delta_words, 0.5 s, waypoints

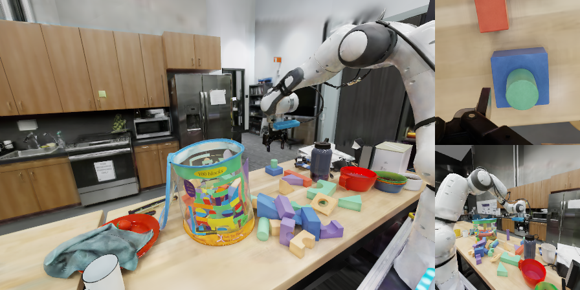R 311 316 954, 4 100 -1, -95 3 -30, 88. Camera 469, -2 27 96, 100 6 0

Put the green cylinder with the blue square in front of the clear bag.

R right 2 down 26 away 35 tipleft 2
